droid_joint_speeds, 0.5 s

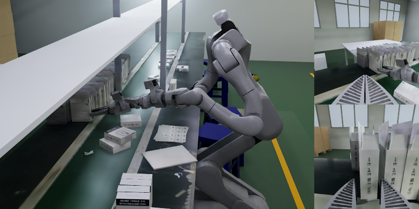R joints -45 -4 0 -79 3 -8 5, 746 -230 53, 97 8 -25, 8 -100 0, 53. L joints 87 18 -6 -158 -17 43 -16, 464 82 256, 84 -49 -24, -50 -86 0, 0. Base. Camera 126 1742 848, 10 -93 -34, -99 -11 0

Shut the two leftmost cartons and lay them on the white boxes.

[0.16, 0.02, -0.02, 0.21, -0.02, 0.05, -0.01, 0.61, 0.00, 0.00, 0.00, 0.00, 0.00, 0.00, 0.00, 1.00, 0.000, 0.000, 0.000]
